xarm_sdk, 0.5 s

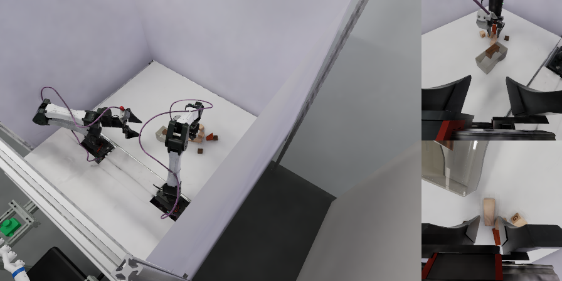R 368 -141 52, -16 30 -94, 90 43 -2, 46. L 180 89 156, 65 -71 -26, -73 -68 1, 90. Camera -210 -711 1301, 42 31 -85, 59 -81 0
right.set_servo_cartesian([367.9, -141.2, 51.7, -178.9, -19.9, 115.0])
right.set_gripper_position(432)
left.set_servo_cartesian([179.8, 88.6, 156.4, 178.0, -74.7, -45.3])
left.set_gripper_position(841)

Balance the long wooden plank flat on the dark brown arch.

right.set_servo_cartesian([364.7, -142.2, 47.4, -179.3, -19.9, 114.8])
right.set_gripper_position(427)
left.set_servo_cartesian([179.9, 88.5, 156.6, 177.8, -74.7, -45.1])
left.set_gripper_position(850)
